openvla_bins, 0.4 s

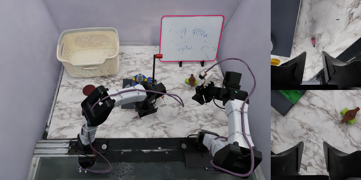R 325 23 866, -50 -16 85, 75 -57 33, 48. L 22 134 936, 1 49 87, 37 81 -46, 40. Camera 940, 1 -49 -87

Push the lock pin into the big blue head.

128 128 128 128 128 128 136 128 128 128 128 128 128 111
